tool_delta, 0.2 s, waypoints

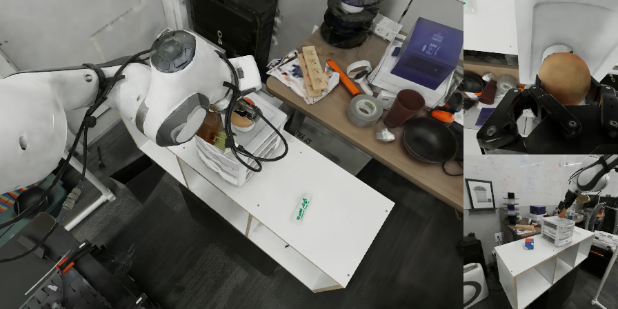R 26 609 433, 32 89 33, -81 7 58, 65. Camera 1142, 0 89 45, 100 0 0

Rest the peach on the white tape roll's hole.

R495496505500500500460
